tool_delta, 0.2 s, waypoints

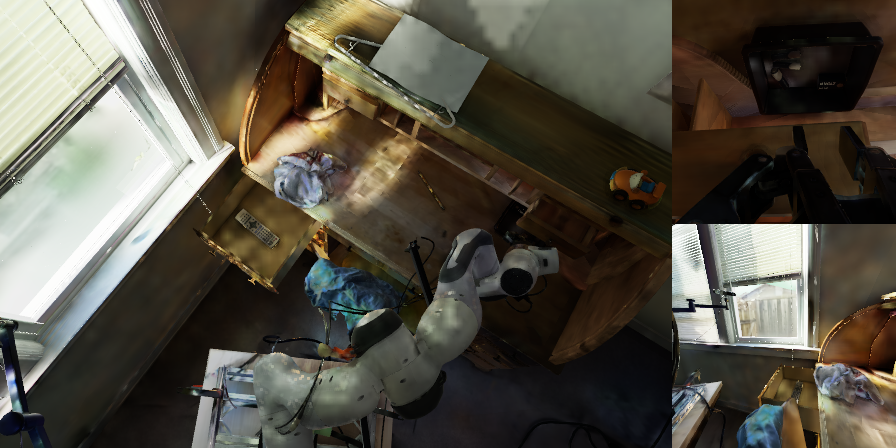R 569 1294 376, 45 75 50, -74 0 67, 30. Camera 1666, 0 95 32, 100 0 0

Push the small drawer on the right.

R473505524500500500499
